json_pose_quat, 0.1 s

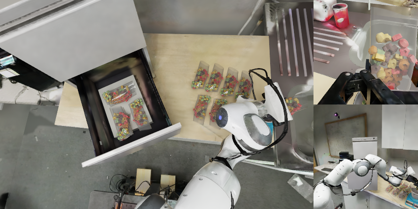R 618 -658 199, 21 -87 -44, -97 -22 -3, 60. Camera 438 -208 952, 24 12 -96, 3 -99 -11
{"arm": {"position": [0.618, -0.658, 0.199], "rotation": [0.320, 0.658, -0.535, 0.422], "gripper": 0.060}}

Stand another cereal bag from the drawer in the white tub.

{"arm": {"position": [0.629, -0.655, 0.167], "rotation": [0.328, 0.655, -0.523, 0.436]}}
